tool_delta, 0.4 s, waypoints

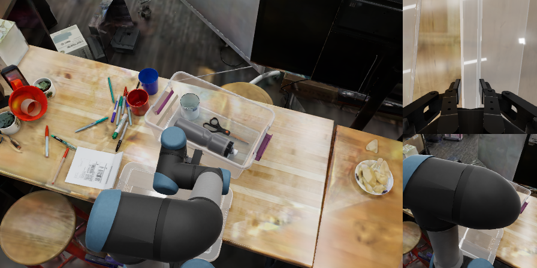R -83 1241 508, 0 100 -1, -27 0 -96, 27. Camera 1270, 0 88 48, 100 0 0

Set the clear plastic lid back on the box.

R500500343500500500473
